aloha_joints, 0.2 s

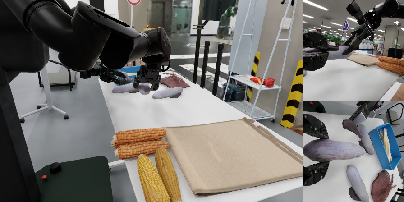R joints -48 -44 64 -105 -43 42 34, 410 -5 99, 3 71 -70, 96 -20 -17, 53. L joints -47 68 -109 -116 -36 15 39, 351 87 121, 64 -76 -10, -14 2 -99, 5. Camera 189 -874 426, 26 88 -40, 96 -28 0
[-0.827, 1.186, -1.902, -2.026, -0.634, 0.263, 0.681, 0.06, -0.840, -0.775, 1.117, -1.840, -0.745, 0.739, 0.591, 0.56]

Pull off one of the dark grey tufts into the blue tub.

[-0.817, 1.197, -1.911, -2.038, -0.642, 0.273, 0.684, 0.00, -0.840, -0.775, 1.117, -1.840, -0.745, 0.739, 0.591, 0.13]
